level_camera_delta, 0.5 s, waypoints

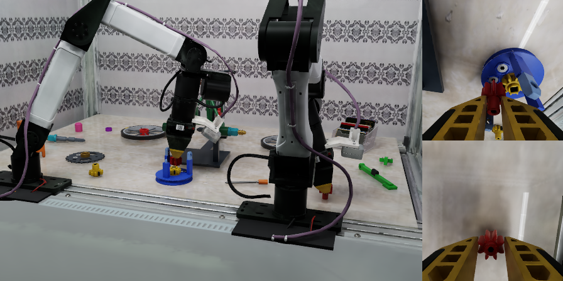R 251 366 973, 33 94 -7, -23 1 -97, 27. L -81 338 1116, -16 99 0, -2 0 -100, 13. Camera 398, 0 27 96, 100 -1 0

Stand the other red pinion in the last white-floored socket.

R500500500500500500473 L500505500500499500487
